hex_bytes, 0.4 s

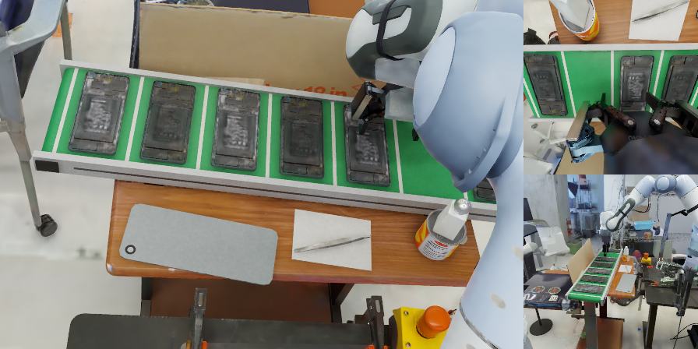R 338 818 659, 0 100 -1, -100 0 3, 88. Camera 893, 13 82 56, 99 -15 0

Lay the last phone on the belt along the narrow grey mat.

8102D280580A7EB845002
